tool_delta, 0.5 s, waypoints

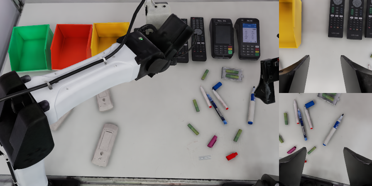R 323 528 250, -14 83 55, 97 0 24, 73. L 24 557 386, -1 66 75, 100 0 1, 61. Camera 703, -3 91 42, 100 4 0

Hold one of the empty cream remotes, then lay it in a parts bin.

R500500500500500500501 L425362428521519477516
